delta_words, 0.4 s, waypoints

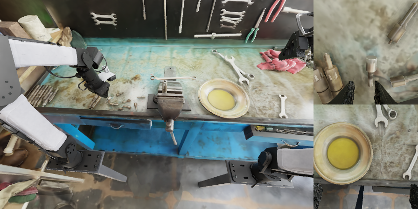R 413 250 334, 1 89 46, 100 2 -5, 94. L -283 517 416, 2 100 10, 87 3 -49, 24. Camera 563, -2 83 56, 100 3 0

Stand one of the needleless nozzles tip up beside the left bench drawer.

L down 34 near 16 tipnear 6 ccw 1 tipleft 1 close 1
